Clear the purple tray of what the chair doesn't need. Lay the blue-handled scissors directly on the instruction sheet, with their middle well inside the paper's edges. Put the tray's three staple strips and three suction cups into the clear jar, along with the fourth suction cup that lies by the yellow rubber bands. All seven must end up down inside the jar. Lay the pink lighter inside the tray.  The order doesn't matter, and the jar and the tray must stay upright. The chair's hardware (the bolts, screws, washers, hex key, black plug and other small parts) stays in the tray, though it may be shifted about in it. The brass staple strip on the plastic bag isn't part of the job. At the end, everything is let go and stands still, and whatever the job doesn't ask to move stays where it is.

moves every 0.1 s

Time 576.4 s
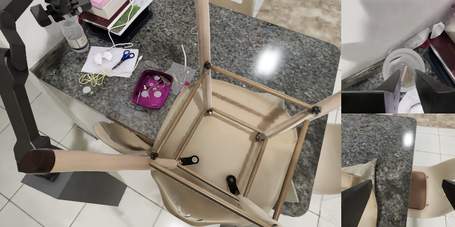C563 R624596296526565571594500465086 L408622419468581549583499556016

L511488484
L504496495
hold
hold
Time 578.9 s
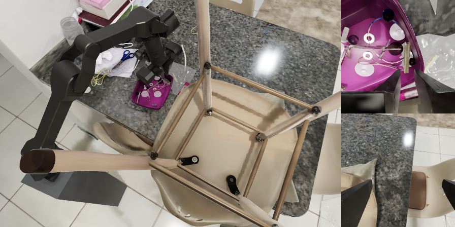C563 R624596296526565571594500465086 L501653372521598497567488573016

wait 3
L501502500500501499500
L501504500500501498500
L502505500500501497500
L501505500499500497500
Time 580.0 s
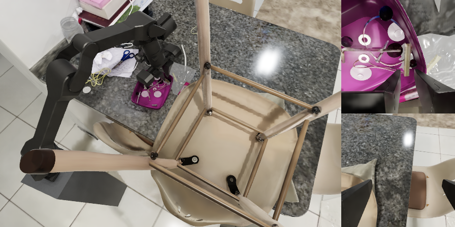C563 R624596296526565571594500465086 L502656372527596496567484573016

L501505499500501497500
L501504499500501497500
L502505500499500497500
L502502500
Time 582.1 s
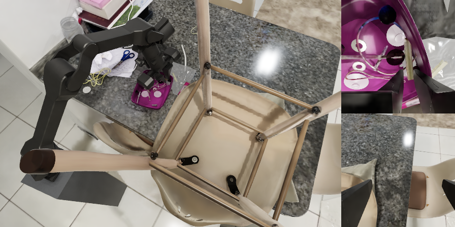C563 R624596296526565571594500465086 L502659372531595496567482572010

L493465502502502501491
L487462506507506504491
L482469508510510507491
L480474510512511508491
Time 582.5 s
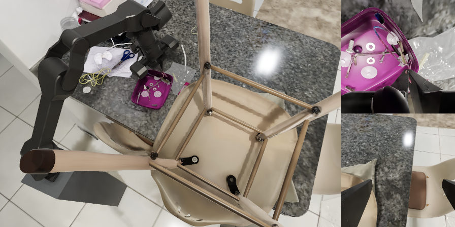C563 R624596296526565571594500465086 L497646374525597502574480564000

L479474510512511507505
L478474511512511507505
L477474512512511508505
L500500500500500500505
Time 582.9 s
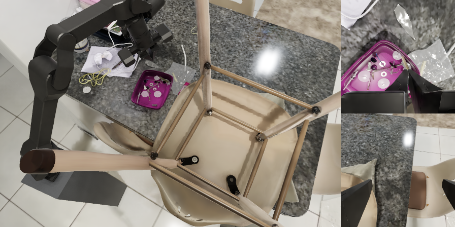C563 R624596296526565571594500465086 L489637379518598513584478550000

L500500500500500500505
L499499500500501501505
L496494503503503502505
L499498501501500500505
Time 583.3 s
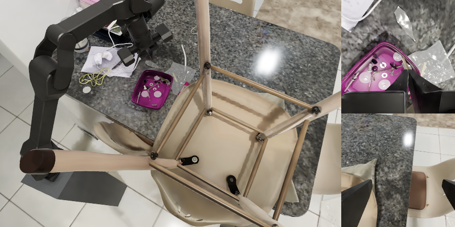C563 R624596296526565571594500465086 L489637379517598513584479549000

L500500499500500499505
L500500499500500500505
L500499500500500500505
L500499500500500500505
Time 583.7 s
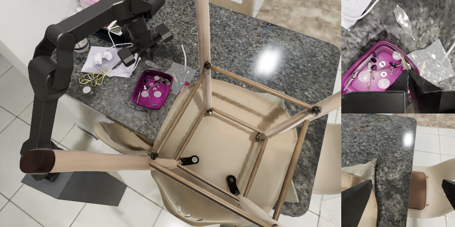C563 R624596296526565571594500465086 L489637379518598513584478549000

L500501500500500500505
L500501500500500500505
L500500500500500500505
L500499500500500500505
L500499500500500500505
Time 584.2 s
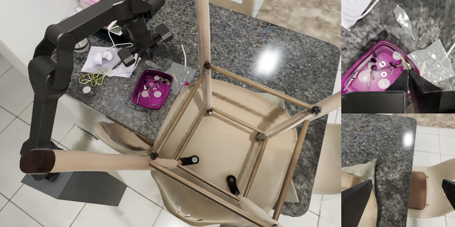C563 R624596296526565571594500465086 L489637379518598513584478549000

L500500500500500500505
L501500500500500500505
L500500500500500500505
L504504499498497498515
L507509497496494497515
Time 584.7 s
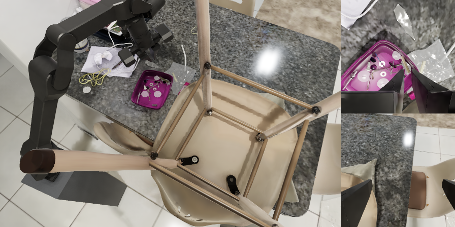C563 R624596296526565571594500465086 L490638378519598512583478552013

L510511495496492496506
L509511496496493497500
L509510496496493497500
L510510496496493496500
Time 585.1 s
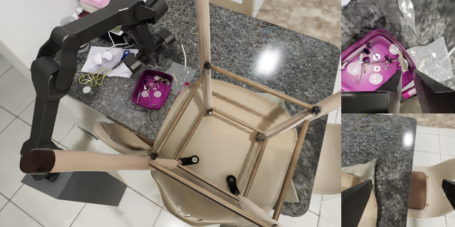C563 R624596296526565571594500465086 L493642377522597509576477561014

L510511495496493496500
L509510496496493496500
L508508497497494497500
L507507497497494497500
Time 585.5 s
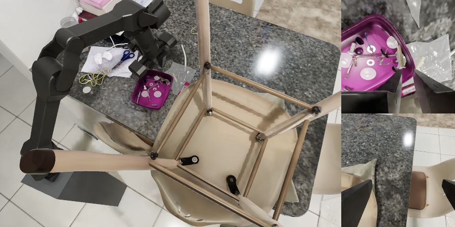C563 R624596296526565571594500465086 L496646375525596507569477569014

L507507497497495497500
L507507497497496497500
L506506497497496498500
L505506497497496499500
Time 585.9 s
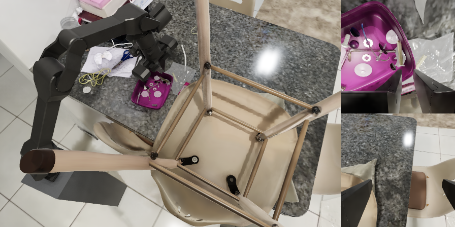C563 R624596296526565571594500465086 L499648374528596505563478574014

L504504498498497499500
L504504498499498499500
L503504499499498498500
L504503499499497498500
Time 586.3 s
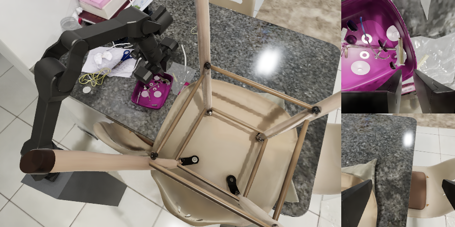C563 R624596296526565571594500465086 L500650373529595504561478577014

L504503498498497499500
L503502499
L503503498499498499500
L504504498498498498500
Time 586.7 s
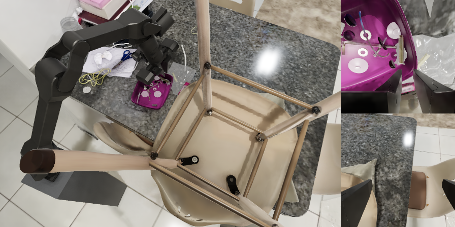C563 R624596296526565571594500465086 L501651373530595503558479579014

L504504498498497498500
L504503498499498499500
L503503499499498499500
L503503499499498499500
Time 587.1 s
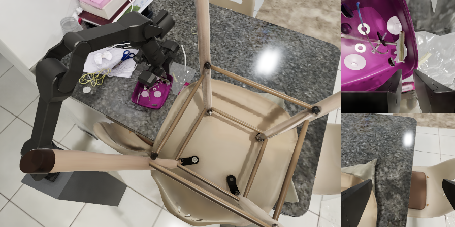C563 R624596296526565571594500465086 L503652372532595503555479581014

L503504499499498499500
L501502499
hold
hold
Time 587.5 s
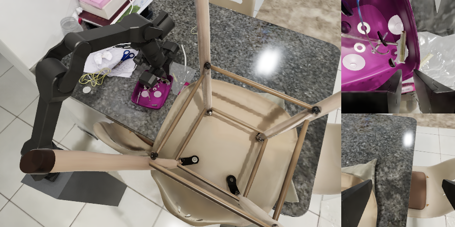C563 R624596296526565571594500465086 L503653372532595503553479582014

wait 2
L501502500500499501500
L501503500501499502500
L501504501502500503500
L500505500502500503500
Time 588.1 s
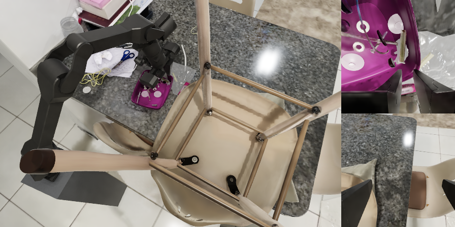C563 R624596296526565571594500465086 L503654372530595504553479582014

L501505500501500503500
L501505500501499503500
L501504500502499503500
L501504500502500503500
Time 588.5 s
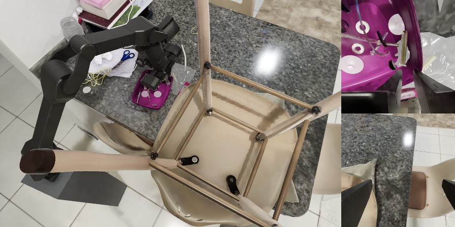C563 R624596296526565571594500465086 L504656372526596506554480582014

L501506500501500503500
L500505500501500503500
L500504500501499503500
L500504500501499502500
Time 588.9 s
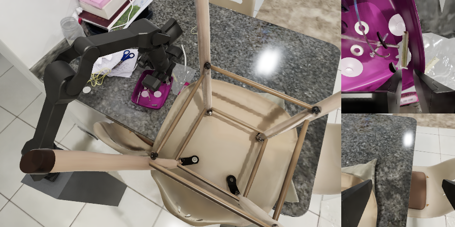C563 R624596296526565571594500465086 L504657372523597508555481582014

L501505500501500502500
L500506500501500503500
L501505500
L500504500
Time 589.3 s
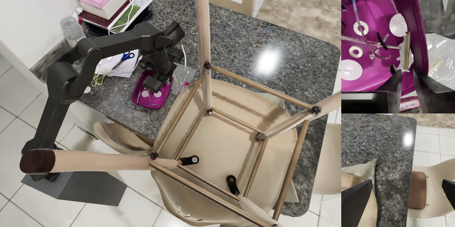C563 R624596296526565571594500465086 L504659371520598509555481581014

L500505500
L500505501
L500500500
L500500500
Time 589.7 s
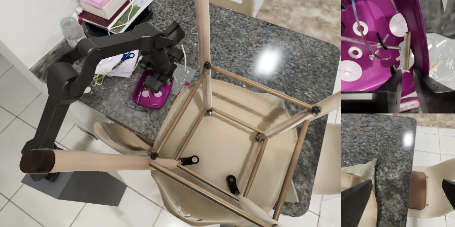C563 R624596296526565571594500465086 L505659372520597510555481581014

hold
hold
hold
L498502500
L496501500
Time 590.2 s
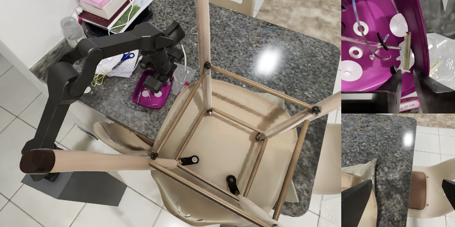C563 R624596296526565571594500465086 L504659372520597509555481581014

L497504500
L498505501
L499506501
L500500500
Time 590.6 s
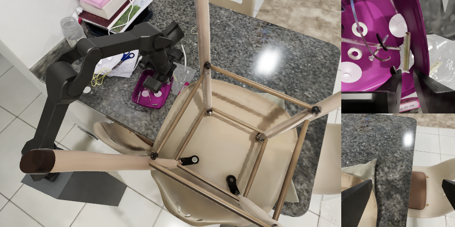C563 R624596296526565571594500465086 L504660372521597510555480581014

L500500500
L499501501
hold
hold
L497485498501502500500
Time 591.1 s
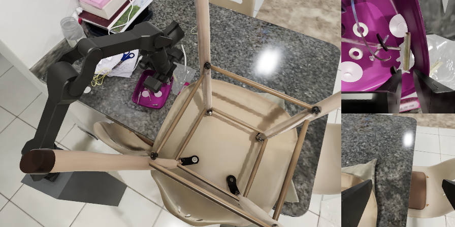C563 R624596296526565571594500465086 L504659372520597509555481581014

L495470495502504502500
L492477493504508504500
L490490492506512505500
L491501492504511505500
